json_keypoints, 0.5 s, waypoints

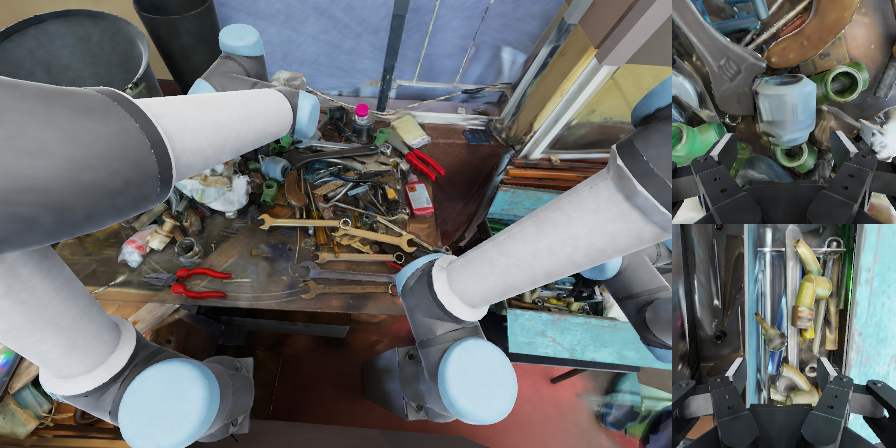R 202 -640 -22, 0 0 -100, -99 13 0, 60. L 575 133 114, 0 0 -100, -83 56 0, 78. Camera 18 1 706, 47 -5 -88, -7 -100 3
{"right": {"points": [202.9, -640.2, 97.7, 242.0, -645.4, -22.5, 162.9, -634.7, -22.1]}, "left": {"points": [574.8, 132.7, 233.6, 534.4, 160.7, 113.7, 615.1, 105.6, 113.4]}}

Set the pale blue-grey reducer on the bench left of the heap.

{"right": {"points": [202.9, -639.9, 97.8, 241.9, -645.4, -22.4, 163.0, -634.6, -22.1]}, "left": {"points": [572.8, 137.5, 175.4, 531.9, 164.7, 55.5, 613.7, 111.1, 55.2]}}
